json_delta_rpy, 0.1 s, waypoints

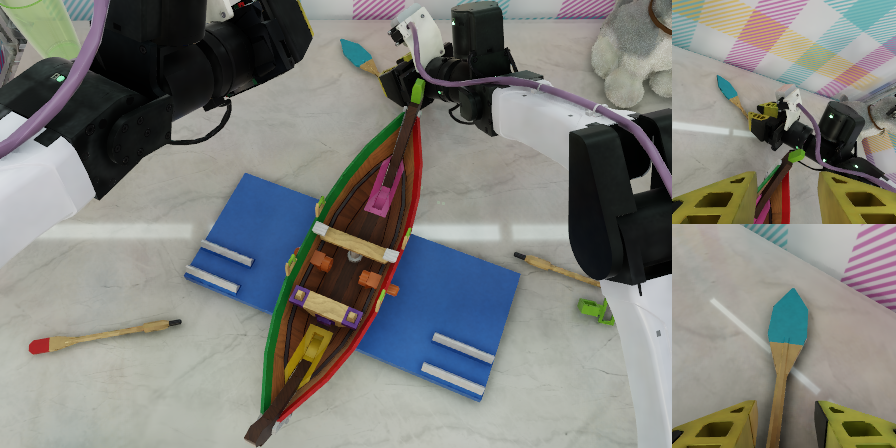R 624 -64 40, 63 58 -52, 69 -72 3, 28. L 433 72 305, 78 -43 -46, -10 -81 58, 30. Camera 12 2 714, 46 3 -89, 1 -100 -2

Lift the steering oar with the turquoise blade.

{"right": {"position": {"x": -6.7, "y": 1.0, "z": -25.0}, "rotation": {"roll": -0.1, "pitch": 2.0, "yaw": -0.3}, "grip": 0.31}, "left": {"position": {"x": -0.6, "y": -0.4, "z": -0.9}, "rotation": {"roll": 0.0, "pitch": 0.4, "yaw": -0.6}}}
